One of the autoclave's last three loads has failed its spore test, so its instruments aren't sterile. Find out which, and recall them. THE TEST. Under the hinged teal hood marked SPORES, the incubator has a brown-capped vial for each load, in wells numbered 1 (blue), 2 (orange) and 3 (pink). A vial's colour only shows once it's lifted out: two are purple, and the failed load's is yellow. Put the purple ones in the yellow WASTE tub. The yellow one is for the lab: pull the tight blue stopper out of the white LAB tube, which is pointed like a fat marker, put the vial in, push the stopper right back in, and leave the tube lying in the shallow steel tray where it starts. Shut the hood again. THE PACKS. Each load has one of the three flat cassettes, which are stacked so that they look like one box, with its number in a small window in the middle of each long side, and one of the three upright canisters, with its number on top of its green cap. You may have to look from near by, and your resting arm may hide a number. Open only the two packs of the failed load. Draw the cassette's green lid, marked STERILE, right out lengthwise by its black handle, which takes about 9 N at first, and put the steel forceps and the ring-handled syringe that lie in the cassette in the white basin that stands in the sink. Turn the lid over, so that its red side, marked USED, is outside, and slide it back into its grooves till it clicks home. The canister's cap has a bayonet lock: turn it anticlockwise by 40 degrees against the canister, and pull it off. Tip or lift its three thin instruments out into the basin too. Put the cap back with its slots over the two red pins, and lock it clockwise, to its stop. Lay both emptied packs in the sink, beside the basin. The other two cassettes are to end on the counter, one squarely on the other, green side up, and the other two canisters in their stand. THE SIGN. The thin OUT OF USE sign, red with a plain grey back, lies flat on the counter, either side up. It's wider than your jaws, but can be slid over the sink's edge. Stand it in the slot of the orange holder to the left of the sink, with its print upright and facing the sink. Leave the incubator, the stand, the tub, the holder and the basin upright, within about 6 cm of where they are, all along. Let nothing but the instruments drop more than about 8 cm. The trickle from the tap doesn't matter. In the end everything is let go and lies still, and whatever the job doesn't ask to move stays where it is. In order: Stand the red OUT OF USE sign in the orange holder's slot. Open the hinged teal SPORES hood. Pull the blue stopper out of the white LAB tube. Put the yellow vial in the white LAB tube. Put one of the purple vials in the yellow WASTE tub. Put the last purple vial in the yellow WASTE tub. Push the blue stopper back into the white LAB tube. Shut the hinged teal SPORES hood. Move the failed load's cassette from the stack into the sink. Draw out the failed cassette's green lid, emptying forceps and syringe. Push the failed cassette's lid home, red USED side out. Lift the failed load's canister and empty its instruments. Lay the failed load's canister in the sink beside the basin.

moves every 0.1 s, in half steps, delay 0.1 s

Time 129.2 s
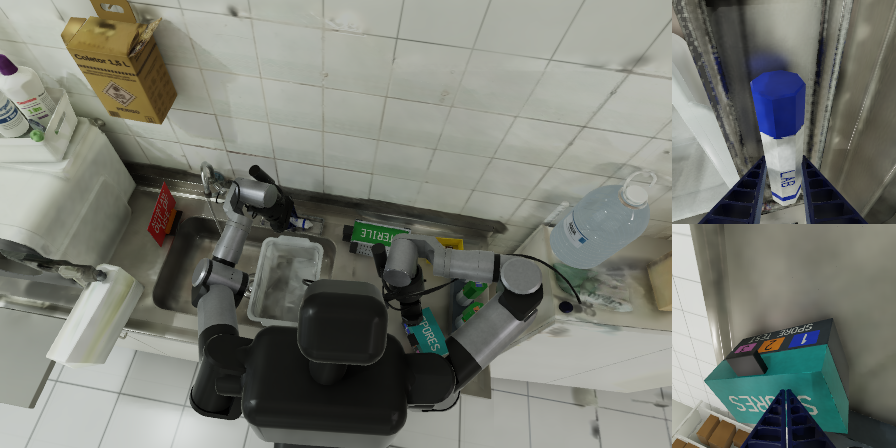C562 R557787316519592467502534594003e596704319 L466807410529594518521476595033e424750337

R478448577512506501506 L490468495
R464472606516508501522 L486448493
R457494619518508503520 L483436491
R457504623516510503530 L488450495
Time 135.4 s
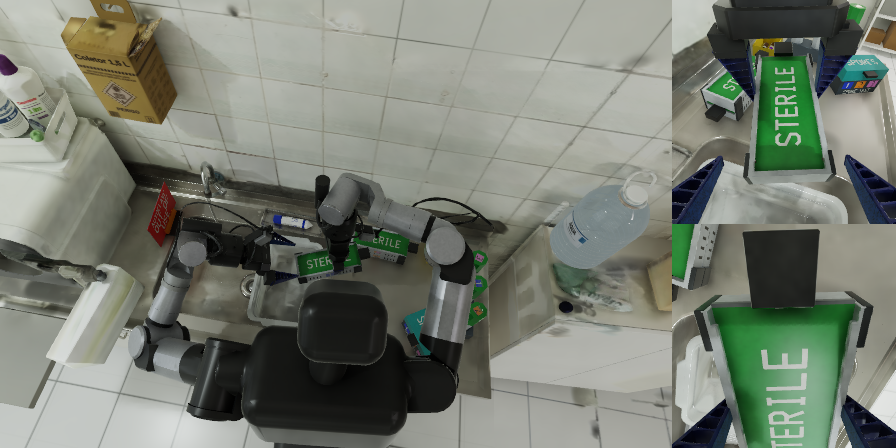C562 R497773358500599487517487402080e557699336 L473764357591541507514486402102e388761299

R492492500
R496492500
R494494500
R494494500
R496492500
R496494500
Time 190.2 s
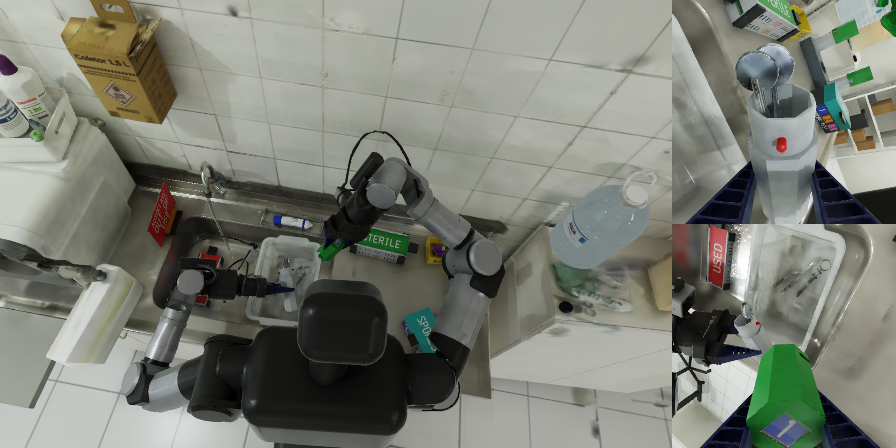C562 R496750359454588490587547517046e575708334 L468786342594530512533413464042e387766274

L468506472430470470490
L481504485417474477490
L494504496403476482490
L500502498407480483490
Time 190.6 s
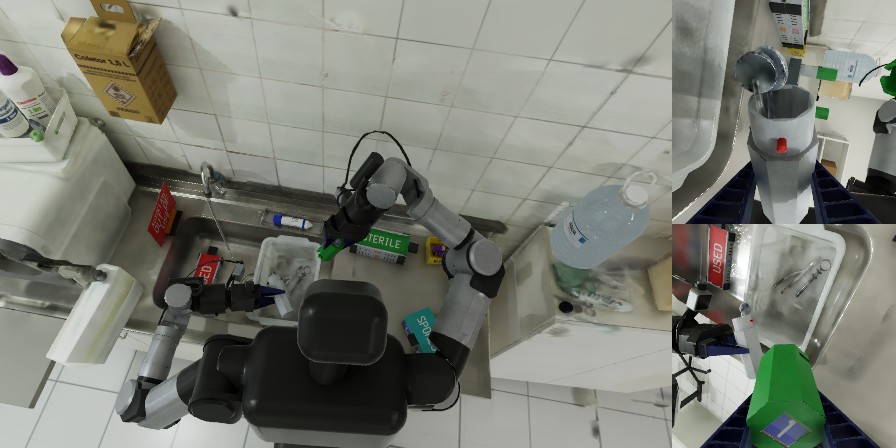C562 R496750359454588490587547517046e575708334 L463786338596521518515405526042e387764264

L500504496411482483490
L498504498431486486490
L498504498449488491490
L498504498462492494490
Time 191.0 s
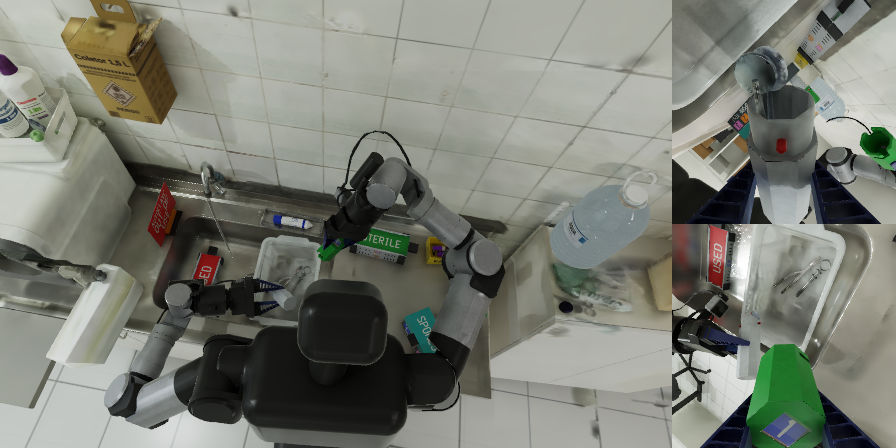C562 R496750359454588490587547517046e575708334 L463786338596521518500435576042e383759265

L500502496472494496490
L500500498486496497490
hold
hold
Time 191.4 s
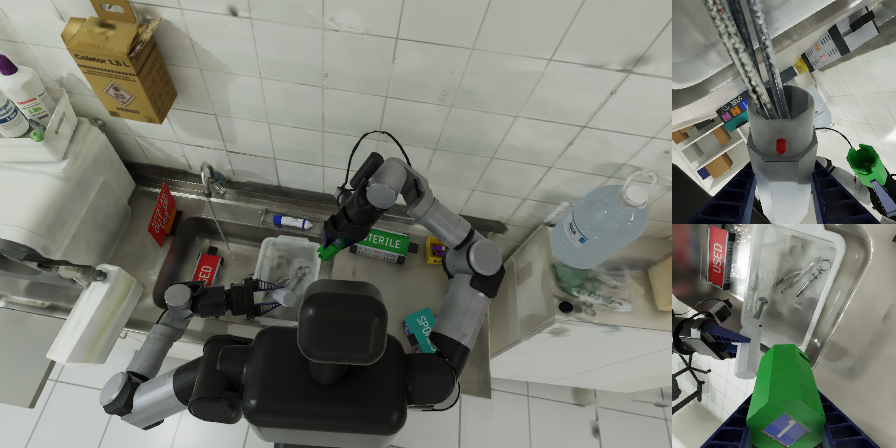C562 R496750359454588490587547517046e575708334 L463786338596521519495448585042e381757265

hold
hold
hold
hold
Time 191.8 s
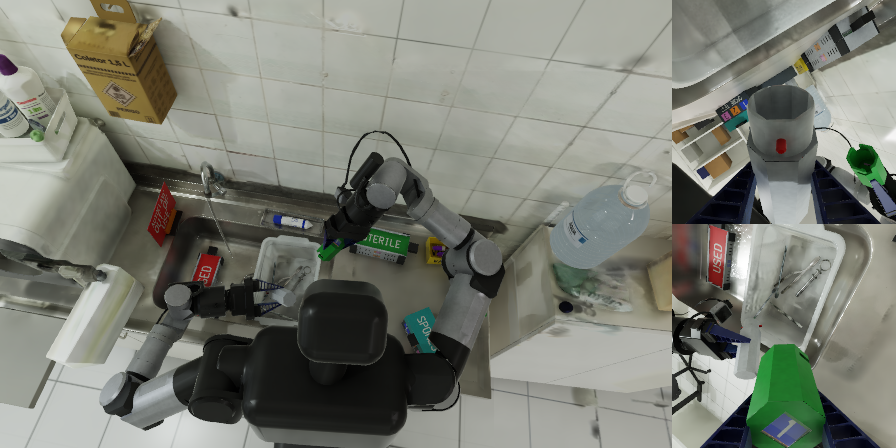C562 R496750359454588490587547517046e575708334 L463786338596521519495448585042e381757265

hold
hold
hold
hold
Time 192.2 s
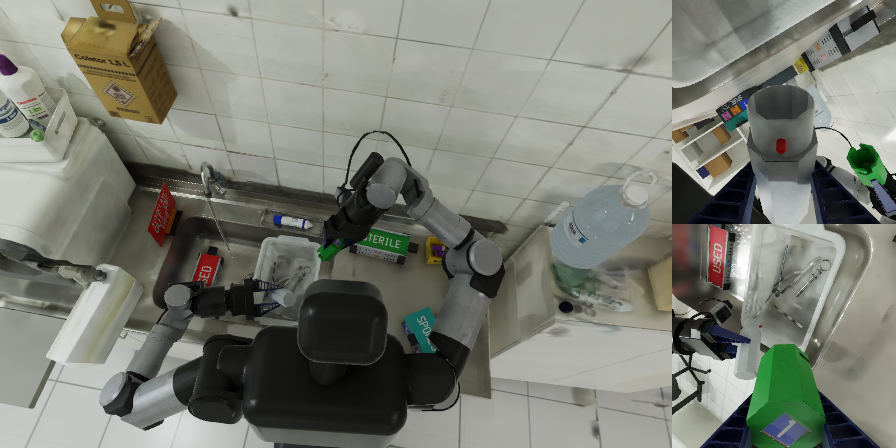C562 R496750359454588490587547517046e575708334 L463786338596521519495448585042e381757265

L500500500512504503490
L500500500526506505490
L500500504553510509490
L498500504573514514490
L498498504587518517490
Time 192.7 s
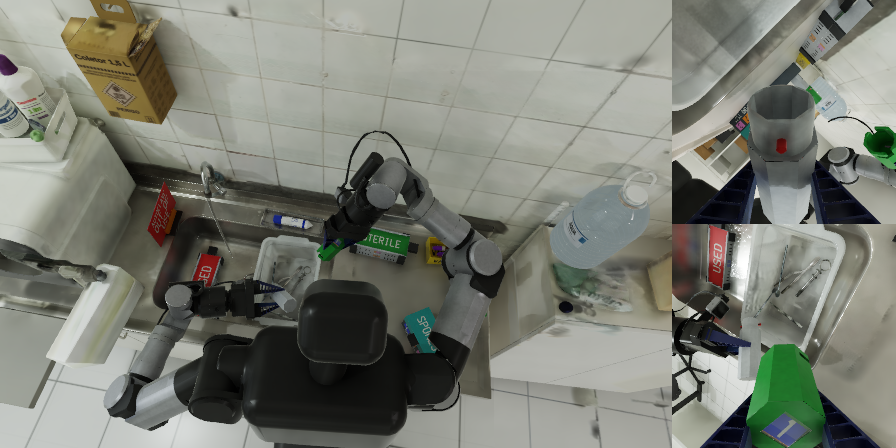C562 R496750359454588490587547517046e575708334 L463787337596521518504426567042e383760265

Re502486496 L498498504595520519490
Re502484496 L502496508591522519490
L507496512585522519490
L521494523577528524490
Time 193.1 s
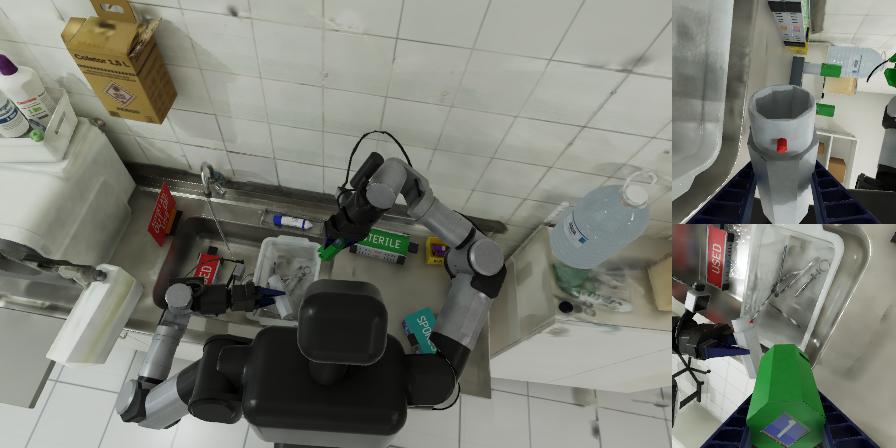C562 R496750359454588490587547517046e575707333 L463787338596522517522403503042e387765266

L532496532568530530490
L536494536568532534490
L536496536568534534490
L538494538568534534490
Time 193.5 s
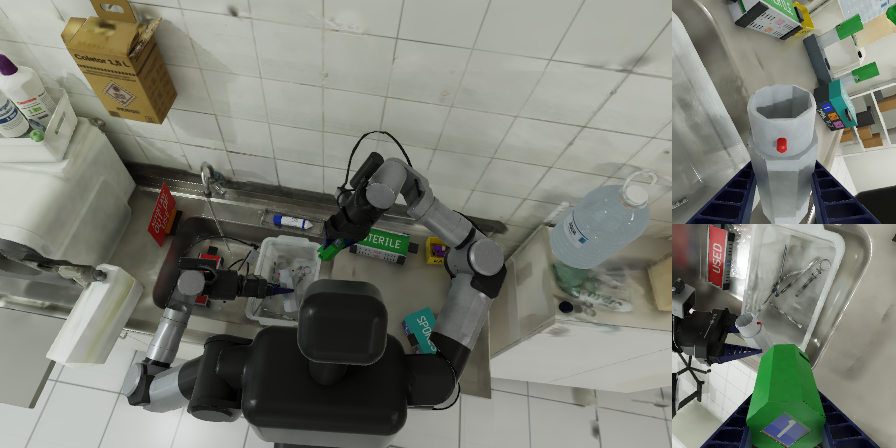C562 R496750359454588490587547517046e575707333 L469787344592537511537422449042e388767277

L538494536568534534490
L538494536566532532490
L536494536564530530490
R496508500e500490498 L530494526552526525490
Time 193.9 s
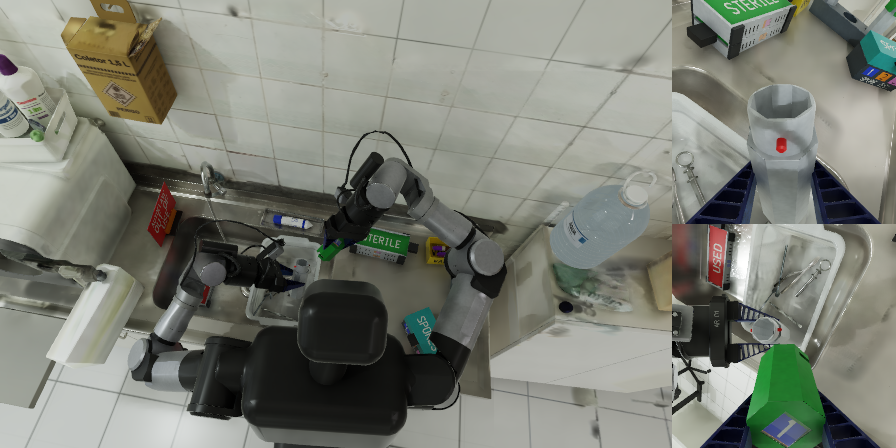C562 R496750359454588490587547517046e576706333 L477787352584554512534467412042e388765290

R492516498e500494498 L523494521539520520490
R490526497500502498490 L517496517531514514490
R484532495 L515496515525512513490
R484536493498502498490 L507496510514506507490
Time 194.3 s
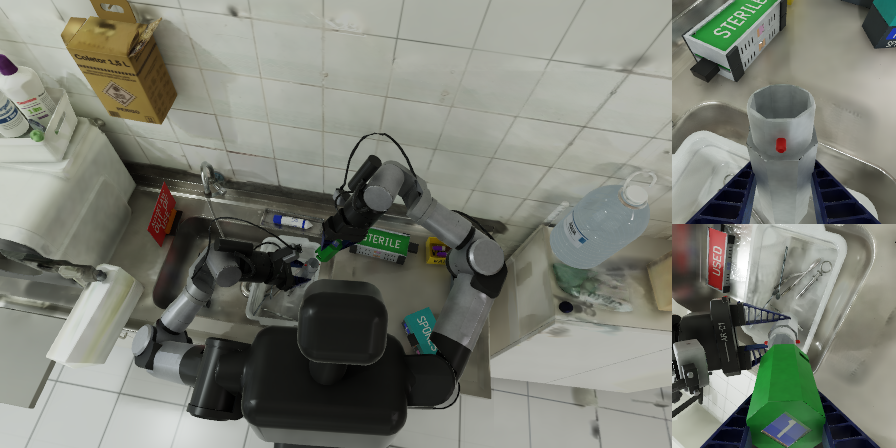C562 R494753359454588491587547516046e576706333 L481787356578561516523496403042e389764297

R484536493 L502496504
R486530493498502498490
R488524493 L498498504
R494514496
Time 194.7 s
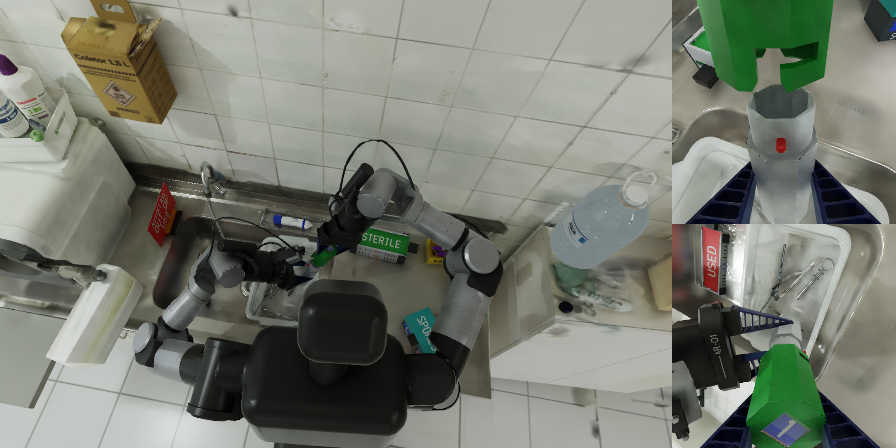C562 R491759358454588491587547514046e575709334 L482787356577562517521501402042e390764298

R498508498
hold
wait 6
R498502496500500496490
R494506496502500494490
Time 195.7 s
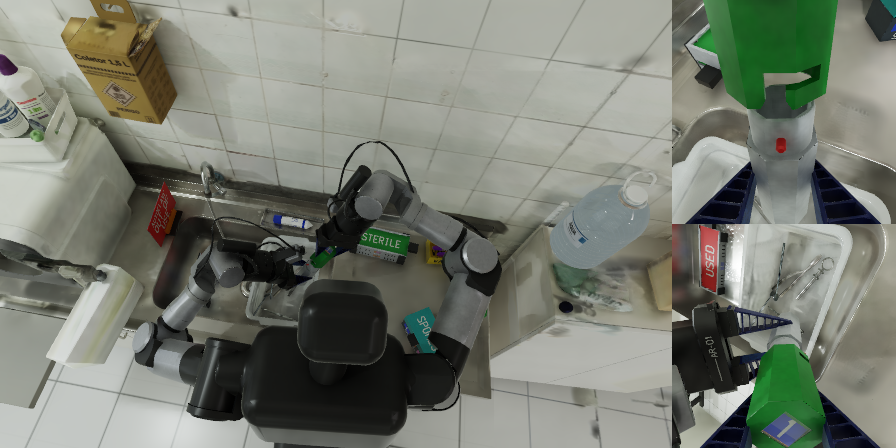C562 R490761358455589490588546514046e574709334 L482786357577562518522501402042e390764298

R494508496502498494490
R494508496502498494490
R494510498
R494512498
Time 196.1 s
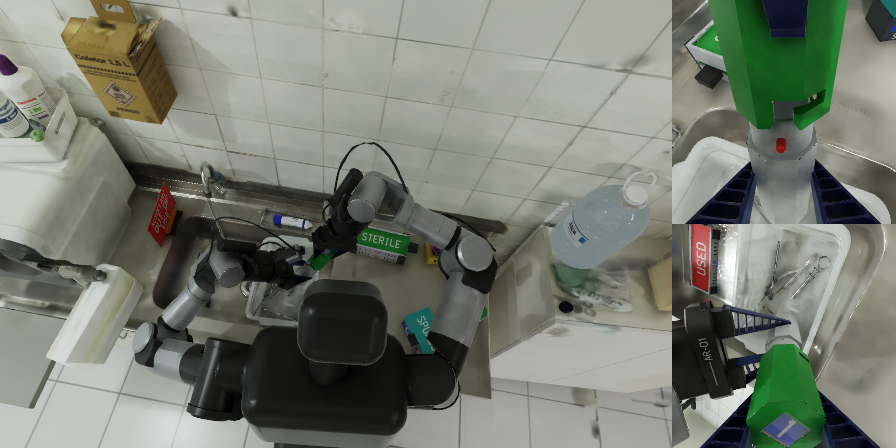C562 R489763357459591491589542515046e571709335 L482786357577562518522501402042e390764299

R494514498
R494512498
R498506498
hold
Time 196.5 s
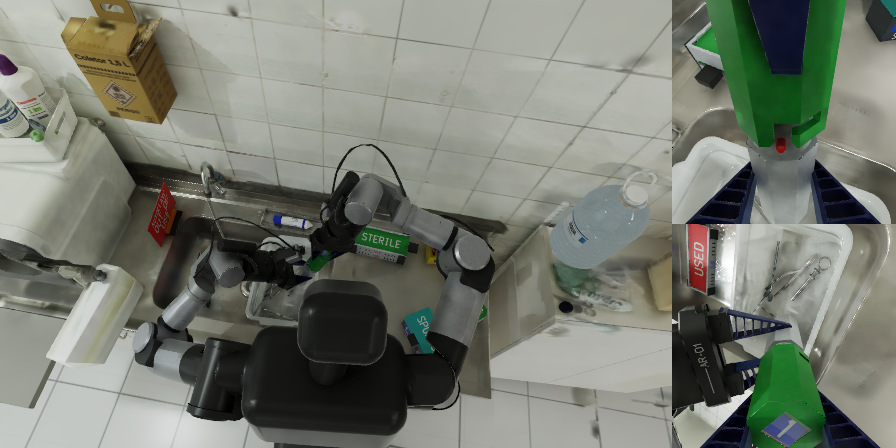C562 R487765357459591491589542515046e571710336 L482786357577562518522501402042e390764299

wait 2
R498506498
R496514498
R492520498
R490522497
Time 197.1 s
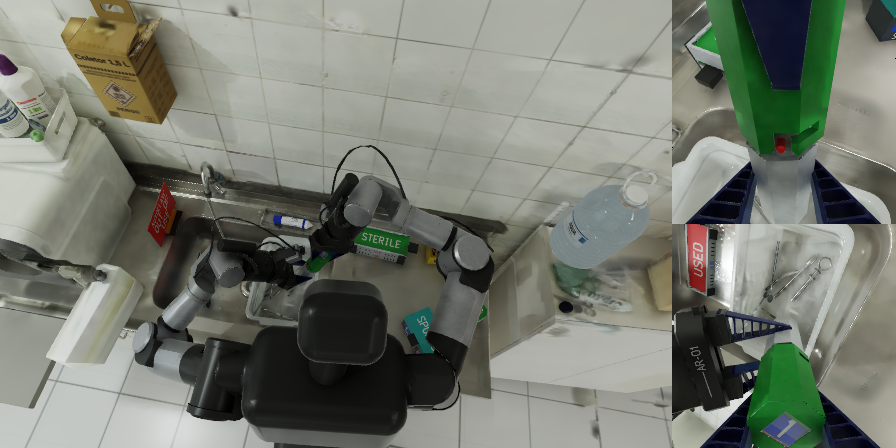C562 R487767357459591492589542515046e570710336 L482786357576562518522501402042e390764298

R492522494
R492522492 L506496498
R496516494 L504496500
R498512494 L506494500
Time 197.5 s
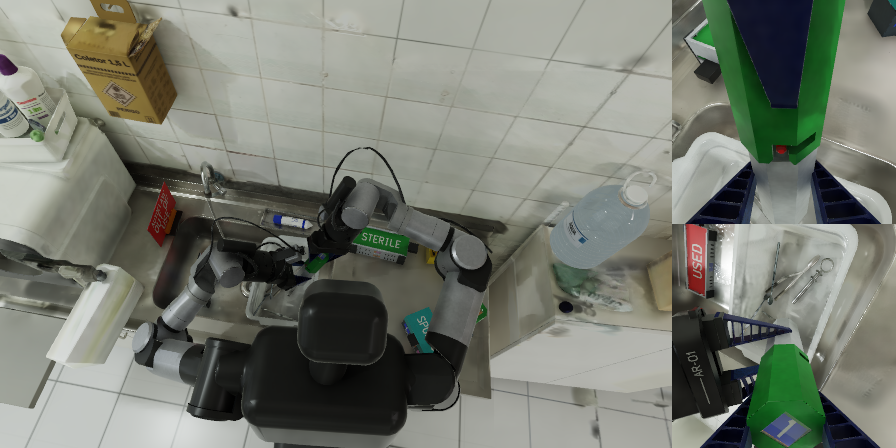C562 R485769357458591492589542515046e570712336 L481788357576563518522501402042e389763298

R498510494 L506490500
R498510494 L506490500
R498510494 L506490500
R498510494 L506490500
R498510494 L506490500
R498510494 L506490500
R500508496494508498490 L506490500
R500506496490516497490 L508490500
R500504496486528497490 L508490500
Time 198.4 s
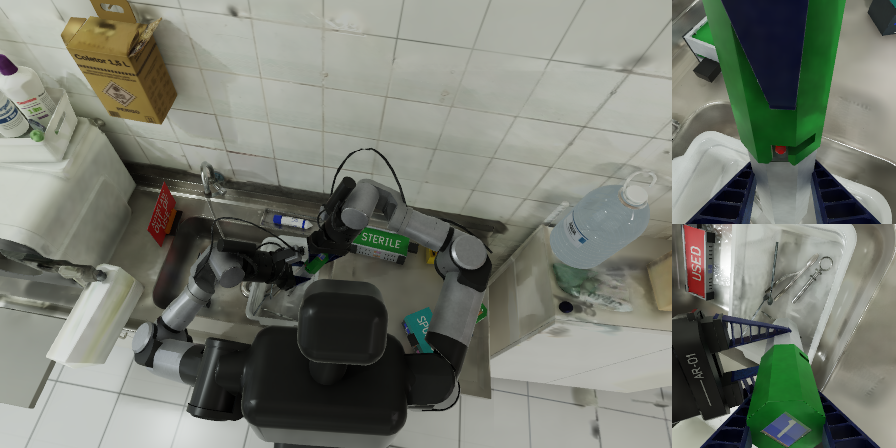C562 R485769357459591492590542510046e570712336 L481788357575563518522501402042e389763298

R502502498484536495490 L506490500
R504500498482538495490 L506490500
R504500498482540495490 L506492502
R504500498482540495490 L504494502
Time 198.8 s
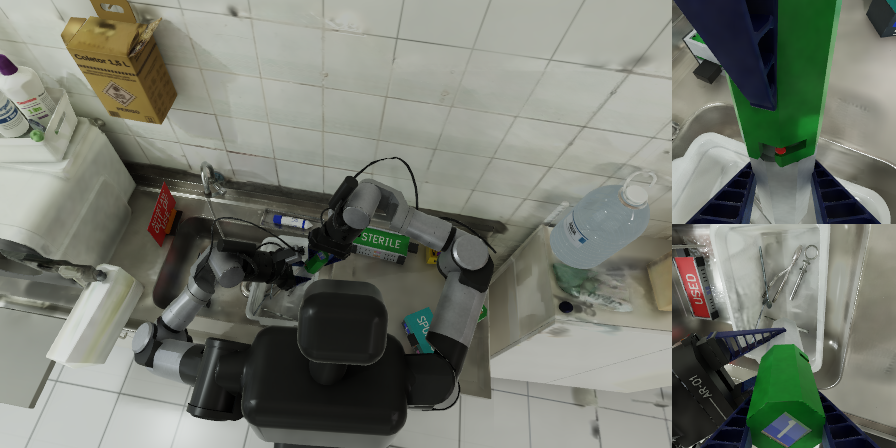C562 R485769357459591492590539480046e571711336 L481787356576563518522501402042e389763298

R504498498480538495490 L504496502
R504498498482534497490 L502496500
R504500498486530497490
R504500498490524497490
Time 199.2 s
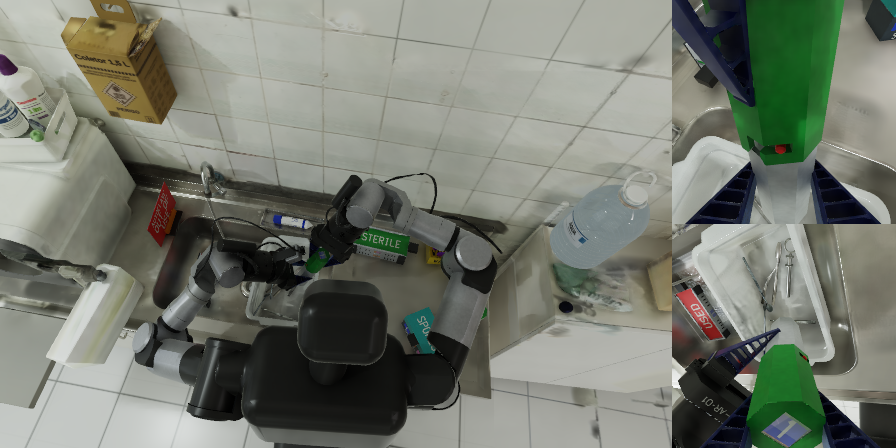C562 R486768357459591491581532452046e572709335 L482786357577562518522501402042e390764298

R504502498490518497490
R504502498494508498490
hold
hold
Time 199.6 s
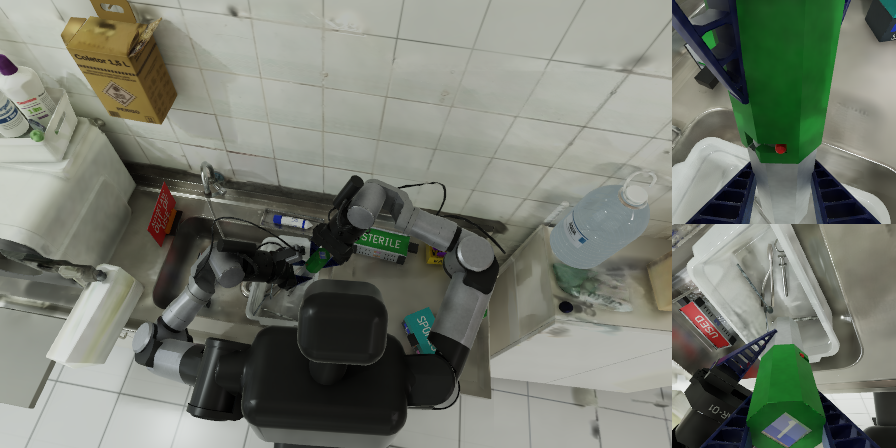C562 R486768357459591491576529442046e573709335 L482786357577562518522501402042e390764298

hold
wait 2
R502502500500502498517
R502502500500502498517
R500500500500500500513
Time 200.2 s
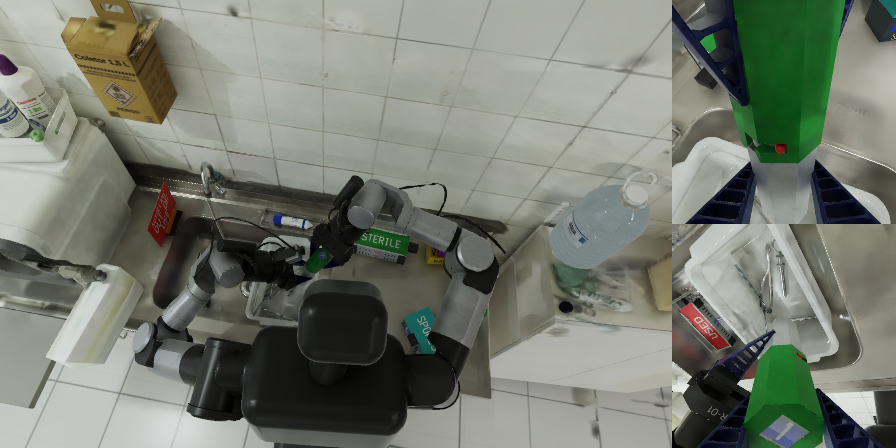C562 R486768356459591491576528441055e573709335 L482786357577562518522501402042e390764298

R498496502
R498496502
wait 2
R506482502
R514464503
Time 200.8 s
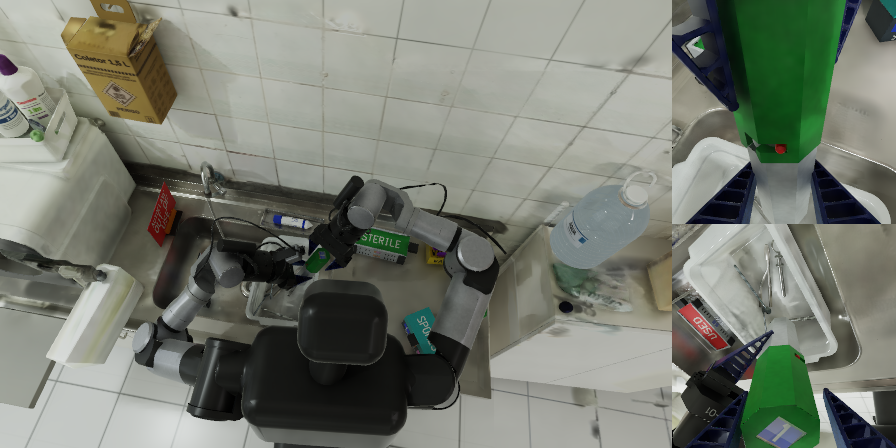C562 R487768356459591491576528441062e574708334 L482786357577562518522501402042e390764298

R538436506
R558420503
R586448489502500500520
R603484472502500500520
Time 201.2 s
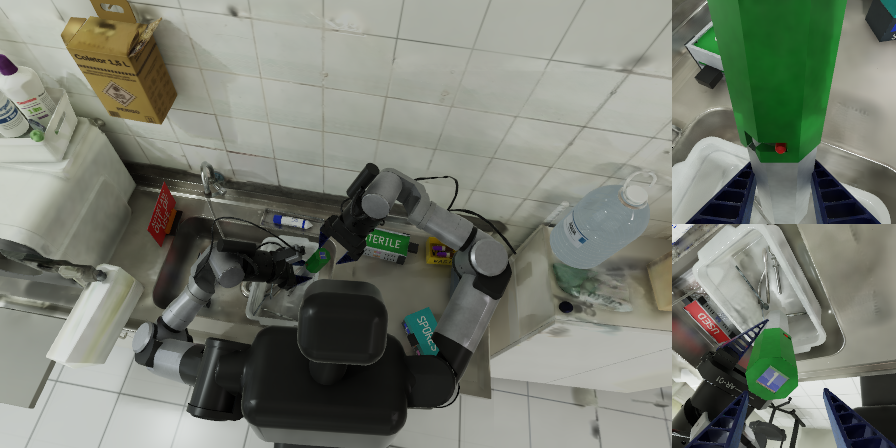C562 R496755356459591491576528441067e580704330 L482786357577562518522501402042e389763298

R596506466498500498527 L478504503501494510490
R580504469498498500518 L456506508501488520490
R555504479500498500515 L419506513502480534490
R533502486500500500507 L389508516501472546490
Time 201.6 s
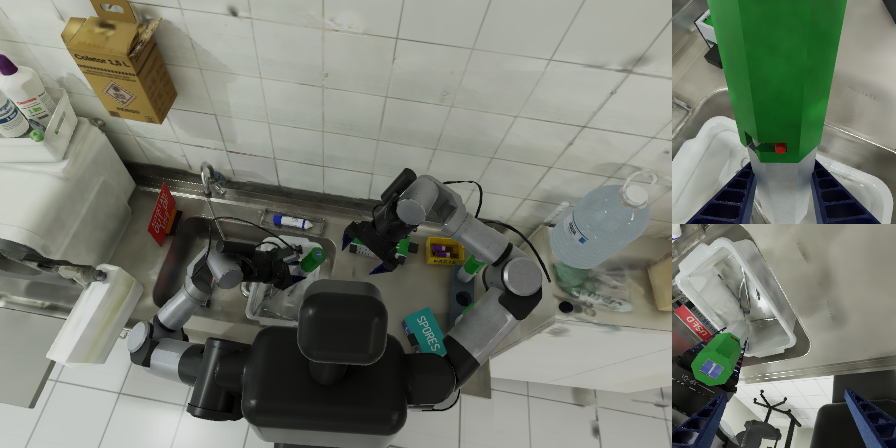C562 R515755351459591491576528441099e593703321 L474788358568570523529503404042e387760298

R514502491 L381516517494464542490
R504502496 L383522513486460535490
L380536509475456521490
L382540509469452512490
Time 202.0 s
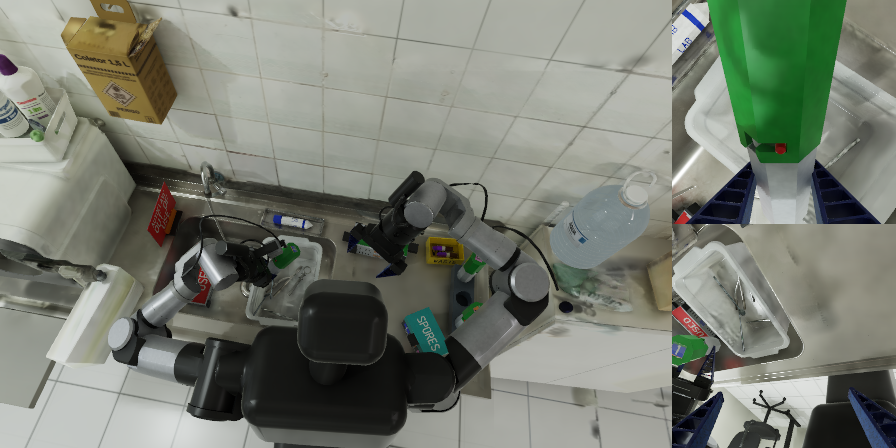C562 R518755350459591491576528441103e596703319 L449793361538588530552507415042e381750298

L380548505464448508490
L382548507464446506490
L392566498463448512490
L403580493459454518490
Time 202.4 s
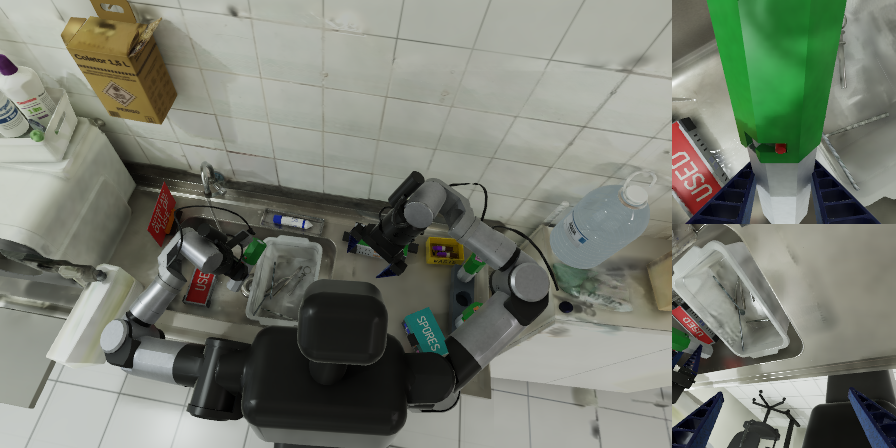C562 R517755350459591491576528442103e596703319 L425803362522596518580493441042e379747298

L433598486459464524490e523502555
L455608481462472530490e538514566
L473594480467482526490
L485576485475486517490
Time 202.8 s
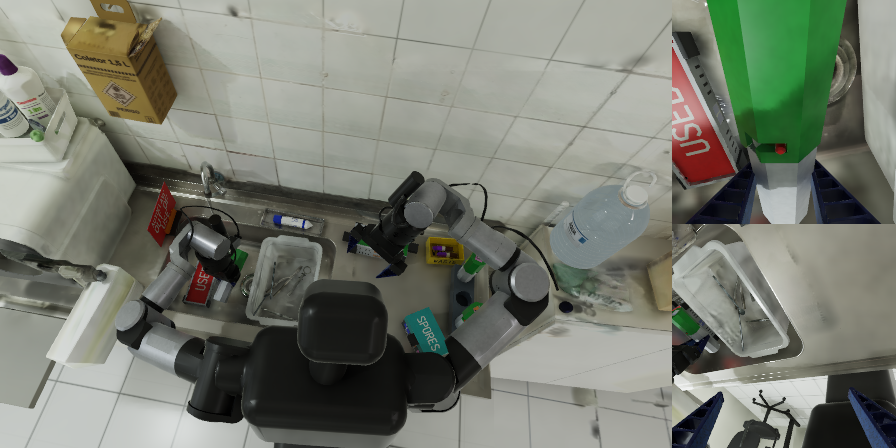C562 R517755350459591491576528442103e596703319 L411823358501600493594496465042e384748307

L492554492485492511490
L496542494488498507490e517500525
L500536498492500502490e513494521
L498534498
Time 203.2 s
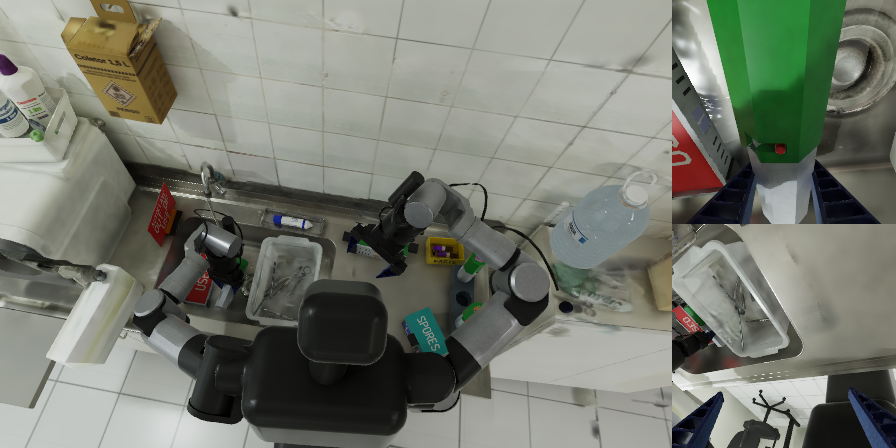C562 R517755350459591491576528442103e596703319 L409835356495598482595500470042e391752314

L502530498496500502490
L502526496
L502514500498500500515
L502506500498500498515
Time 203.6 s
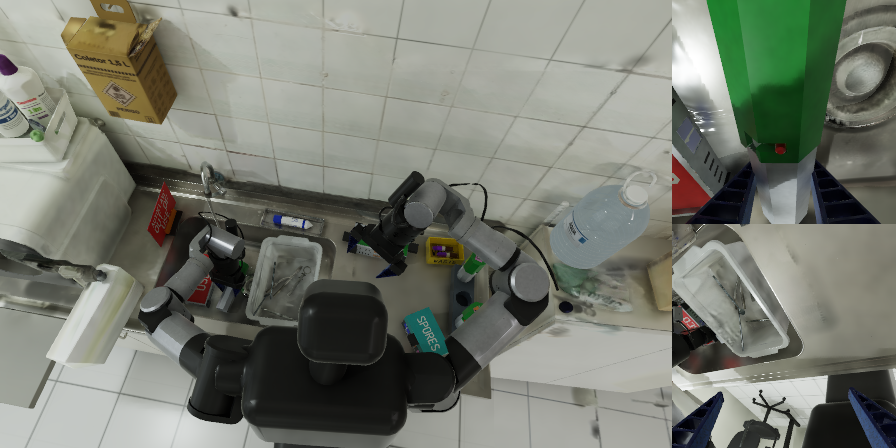C562 R517755350459591491576528442103e596703319 L409840356493598479596500471043e393754315

L504502502500502498512e498490506
L504502500e498490506
hold
hold
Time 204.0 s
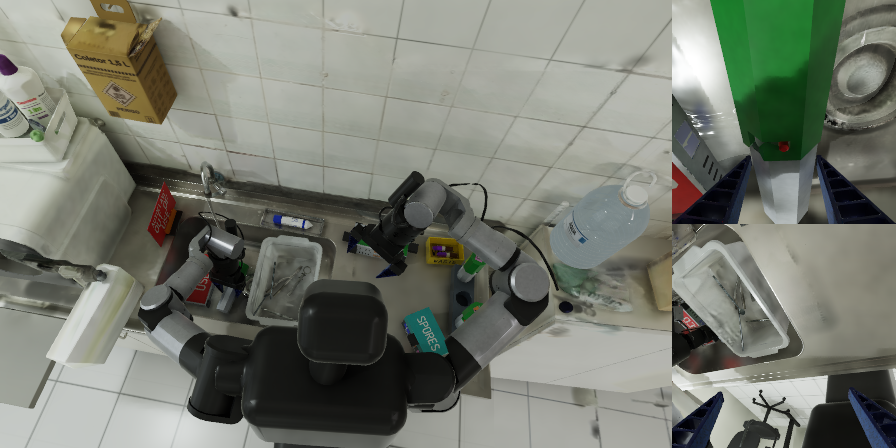C562 R517755350459591491576528442103e596703319 L409841356494598479595500470056e393753316

hold
hold
hold
hold
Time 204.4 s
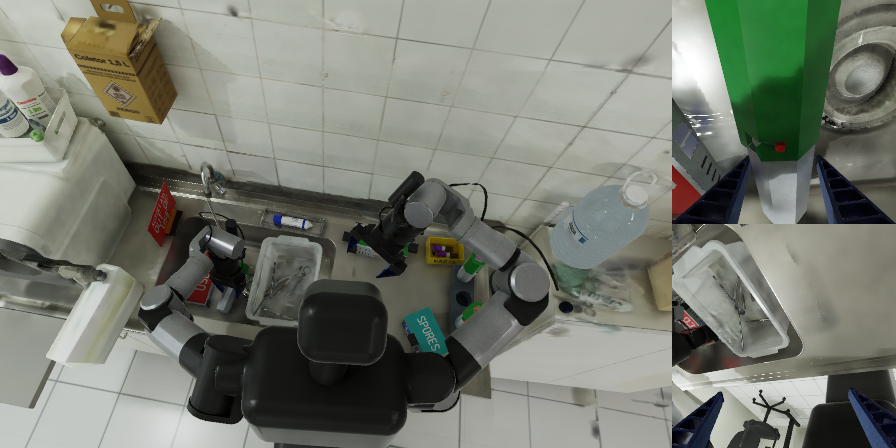C562 R517755350459591491576528442103e596703319 L409841356494598479595500470056e393753316

L500480502
L500464502
L500434504
L500412502
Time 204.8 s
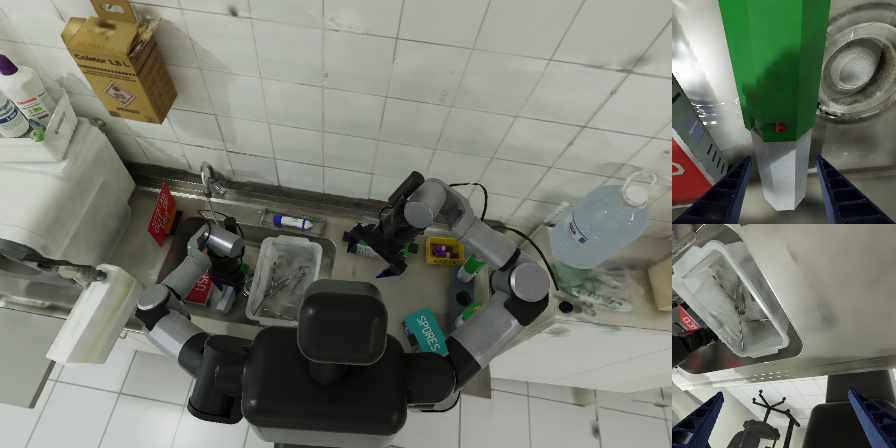C562 R517755350459591491576528442103e596703319 L409835355494597479595499470056e391750316

L500400506506500500500
L500400504508500500500e465428492
L500402506524502493514e448410465
L499404510539502490514
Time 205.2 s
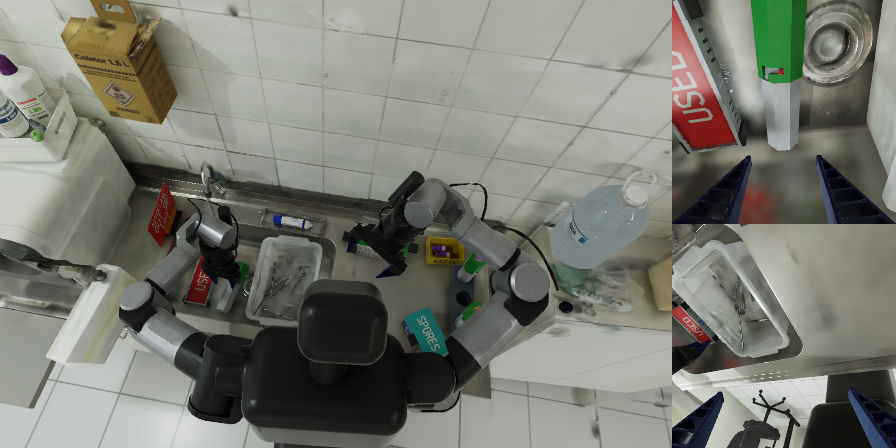C562 R517755350459591491576528442103e596703319 L409815356496599484596499471059e384738313

L500416504539502490533
L504426504537502488527
L502450500526500493524
L498470496516500497512
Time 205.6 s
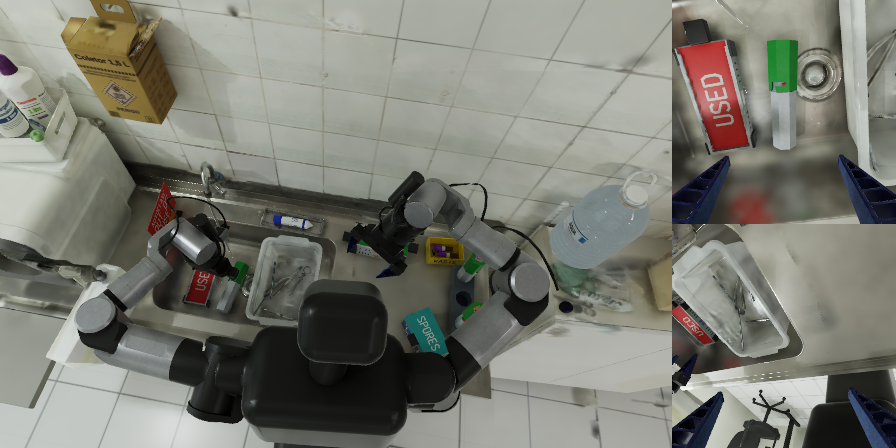C562 R517755350459591491576528442103e596703319 L410798358504599512596500470095e374718299

L500488496508500498506
L498498498
hold
hold
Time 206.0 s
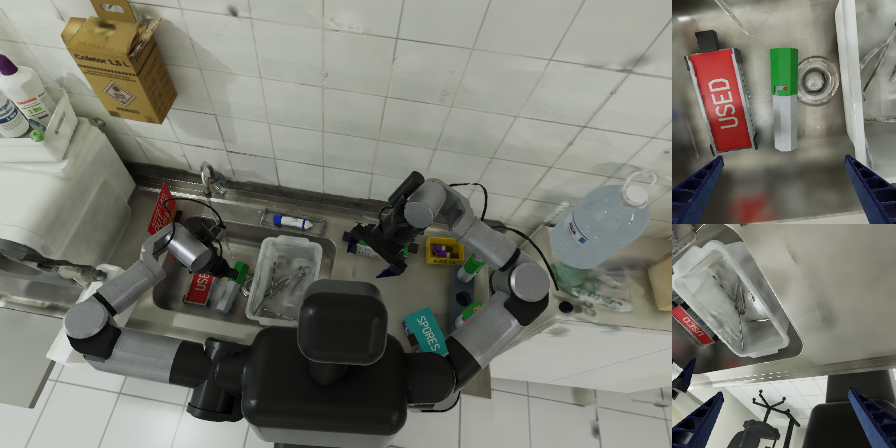C562 R517755350459591491576528442103e596703319 L409796358505598517596500470103e374711295

hold
hold
hold
hold
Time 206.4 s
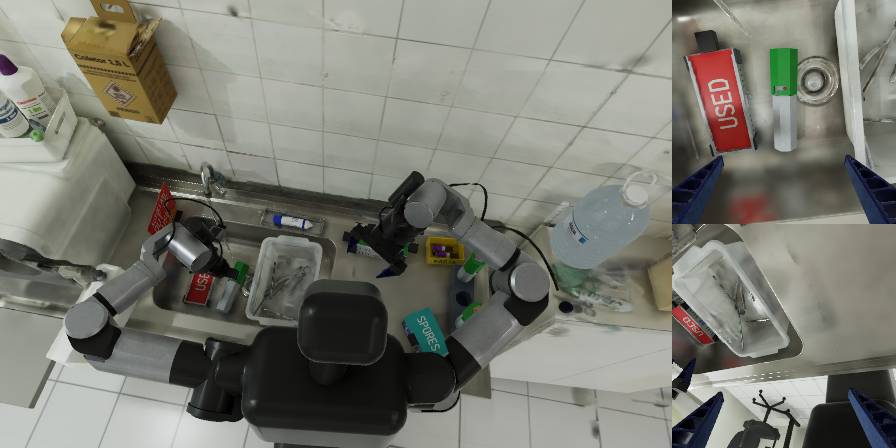C562 R517755350459591491576528442103e596703319 L410796358505598517596500470103e374711295

hold
hold
hold
hold
